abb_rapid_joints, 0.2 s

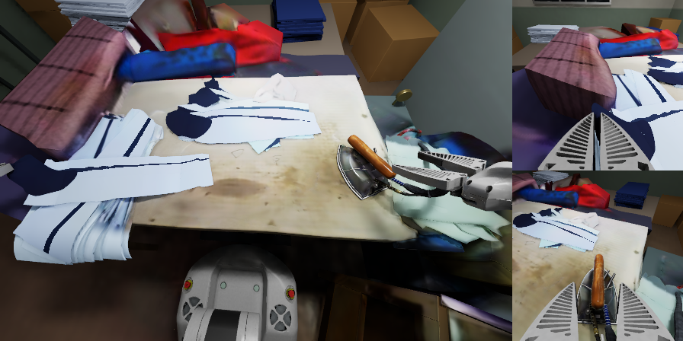R joints -81 -67 38 -100 42 -42 46, 519 -468 172, 65 35 -67, 47 -88 0, 74. L joints 76 44 -51 -93 -23 39 -51, 470 643 149, 82 -9 -56, -10 -99 1, 8. Camera 290 -116 561, 44 7 -90, 6 -100 -4
T_ROB_R: MoveAbsJ [-80.8,-66.7,38.2,-100.2,41.8,-41.9,46.1], vmax, fine, tool0;
T_ROB_R: g_MoveTo 73.6;
T_ROB_L: MoveAbsJ [76.2,43.9,-51.1,-92.8,-23.1,39.1,-50.7], vmax, fine, tool0;
T_ROB_L: g_MoveTo 8.3;

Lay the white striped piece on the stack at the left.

T_ROB_R: g_MoveTo 75.1;
T_ROB_L: MoveAbsJ [69.6,52.2,-45.8,-74.5,-20.9,31.0,-55.4], vmax, fine, tool0;
T_ROB_L: g_MoveTo 0.6;
